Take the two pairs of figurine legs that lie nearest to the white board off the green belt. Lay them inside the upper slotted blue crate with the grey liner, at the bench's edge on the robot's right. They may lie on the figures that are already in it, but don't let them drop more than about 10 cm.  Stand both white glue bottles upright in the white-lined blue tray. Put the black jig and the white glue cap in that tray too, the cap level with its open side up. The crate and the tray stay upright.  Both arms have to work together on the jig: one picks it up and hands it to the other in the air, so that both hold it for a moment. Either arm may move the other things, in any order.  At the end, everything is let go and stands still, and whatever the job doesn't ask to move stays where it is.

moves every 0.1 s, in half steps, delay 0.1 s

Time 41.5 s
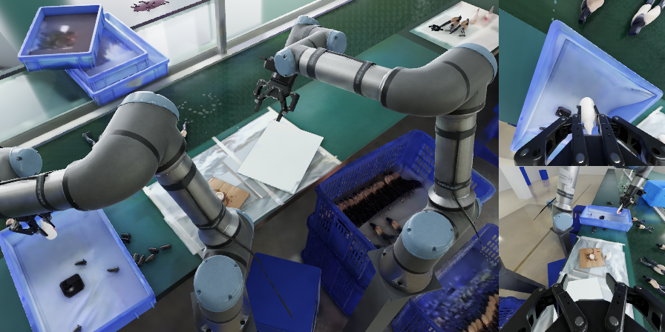C549 R516709482460571441417500556080 L353746398524597491536500593028

L470512485
L487506493
L495504497
L498504498
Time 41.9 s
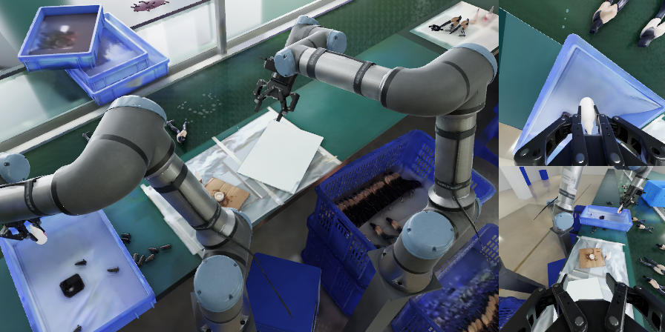C549 R516709482460571441417500556080 L347747396524597492533500594028

hold
hold
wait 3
L502512502
L502522502
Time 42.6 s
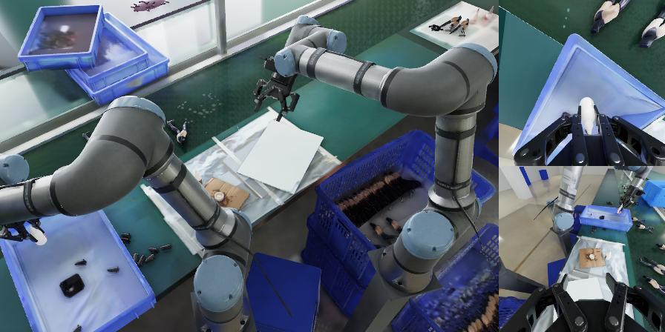C549 R516709482460571441417500556080 L347748396524597492533500594028

L500534502
L500542502
L500546500
L500542500
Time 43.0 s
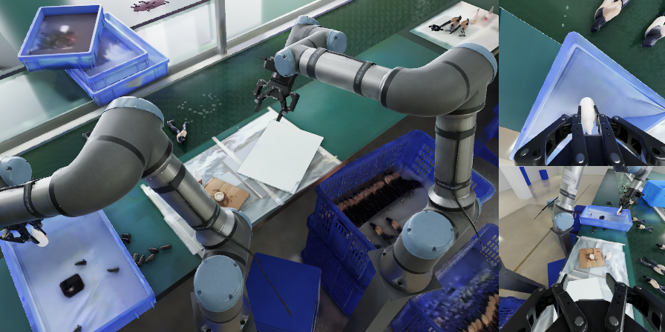C549 R516709482460571441417500556080 L347751396524597492533500594028

L500542500
L500544500
L500546500
L500548500
